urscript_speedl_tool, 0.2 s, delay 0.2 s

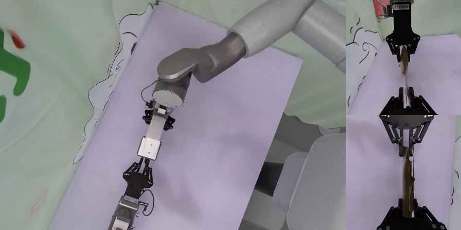R -48 781 81, -17 95 -26, -94 -8 34, 20. L -82 785 -22, 30 30 91, 94 8 -34, 11. Camera 939, 0 99 15, 100 0 0

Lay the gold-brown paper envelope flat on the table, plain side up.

speedl(in_tool([-0.057, -0.010, -0.008, 0.09, 0.02, 0.05]), a=5) # right
rq_move(255) # right
speedl(in_tool([0.014, 0.008, 0.057, -0.06, -0.06, -0.11]), a=5) # left
rq_move(255) # left
